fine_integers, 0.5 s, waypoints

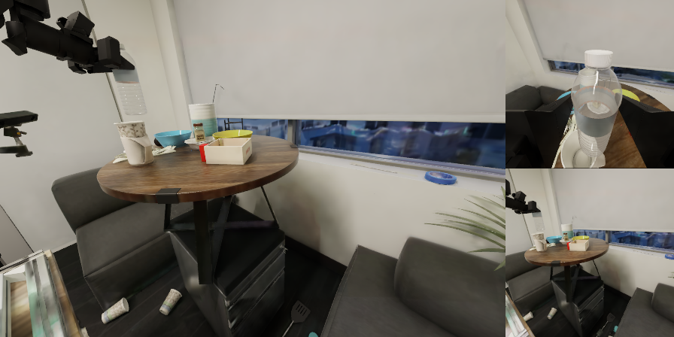R 473 99 306, 95 21 -22, 21 -98 -1, 60. Camera 207 -551 190, 76 54 -36, 56 -82 -5
47288,9888,30563,-23344,-2415,-18718,6001

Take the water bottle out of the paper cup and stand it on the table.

52418,-2254,28063,-24638,567,-19750,5649
